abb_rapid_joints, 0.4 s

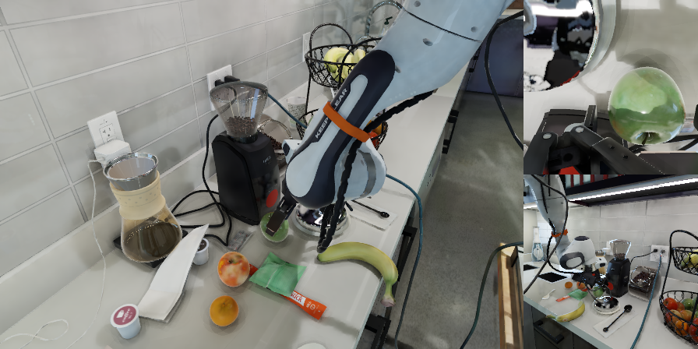R joints -7 25 8 -135 33 185 -36, 594 -36 49, 41 1 -91, -3 100 0, 88. Camera 299 527 585, 43 -73 -53, -87 -48 -5
MoveAbsJ [-6.7,24.6,8.3,-135.2,33.4,185.3,-36.0], vmax, fine, tool0;
g_MoveTo 87.8;

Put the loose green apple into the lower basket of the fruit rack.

MoveAbsJ [-8.5,30.0,10.4,-131.6,33.2,188.1,-36.8], vmax, fine, tool0;
g_MoveTo 79.8;
